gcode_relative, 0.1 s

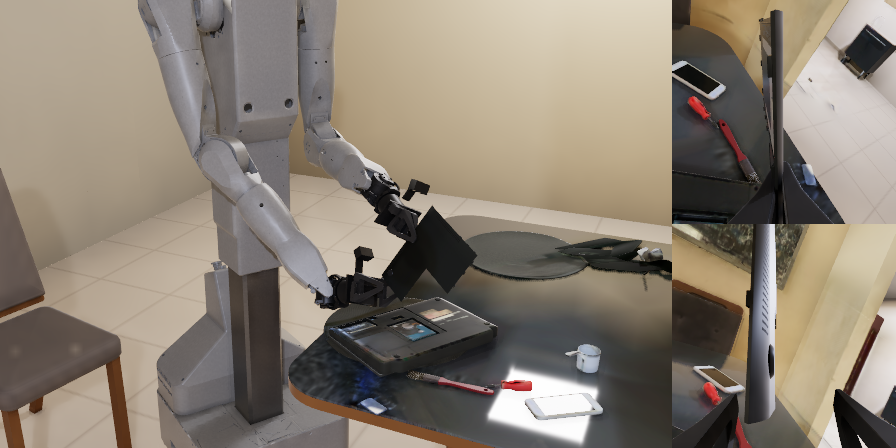R 655 33 160, 90 25 35, 10 -91 40, 60. L 662 93 274, 94 -18 -28, -4 -89 45, 3. Base. Camera 1964 -911 907, -80 49 -34, 52 85 0

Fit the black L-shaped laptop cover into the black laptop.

T1 G91 G1 X2.3 Y2.0 Z1.5 A0.0 B0.0 C0.0 S59.3
T2 G91 G1 X0.0 Y0.0 Z0.0 A0.0 B0.0 C0.0 S0.0
